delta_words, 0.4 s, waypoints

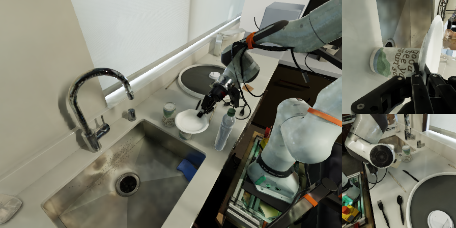R 137 531 557, -63 47 -62, -34 -88 -32, 7. Camera 824, 0 68 73, 100 0 0

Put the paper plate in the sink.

R left 8 up 47 near 9 tipaway 0 close 7
